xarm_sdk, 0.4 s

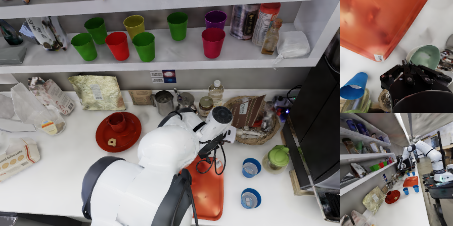R 608 -247 98, 19 10 -98, 83 51 22, 7. Camera 138 -199 1029, 56 12 -82, 7 -99 -11
arm.set_servo_cartesian([608.1, -247.1, 98.0, 167.3, 0.7, 121.4])
arm.set_gripper_position(64)

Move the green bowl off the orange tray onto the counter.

arm.set_servo_cartesian([623.6, -255.6, 91.9, 168.2, 0.0, 124.5])
arm.set_gripper_position(0)
